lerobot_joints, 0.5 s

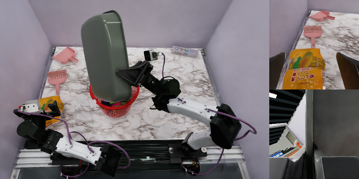R joints 48 80 51 72 -19 80, 194 42 472, 23 73 64, 58 43 -70, 8. L joints 71 16 10 5 60 0, 194 420 202, 98 19 -2, 19 -98 -1, 104. Camera -174 22 958, 51 -5 -86, -3 -100 4
{"right_j1.pos": 48.1, "right_j2.pos": 79.6, "right_j3.pos": 50.7, "right_j4.pos": 72.0, "right_j5.pos": -19.0, "right_j6.pos": 80.3, "right_grip.pos": 8, "left_j1.pos": 70.9, "left_j2.pos": 15.8, "left_j3.pos": 10.2, "left_j4.pos": 4.6, "left_j5.pos": 60.0, "left_j6.pos": 0.0, "left_grip.pos": 100}

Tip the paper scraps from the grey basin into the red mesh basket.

{"right_j1.pos": 45.7, "right_j2.pos": 80.0, "right_j3.pos": 45.9, "right_j4.pos": 79.0, "right_j5.pos": -18.8, "right_j6.pos": 87.2, "right_grip.pos": 0, "left_j1.pos": 70.9, "left_j2.pos": 15.8, "left_j3.pos": 10.2, "left_j4.pos": 4.6, "left_j5.pos": 60.0, "left_j6.pos": 0.0, "left_grip.pos": 100}
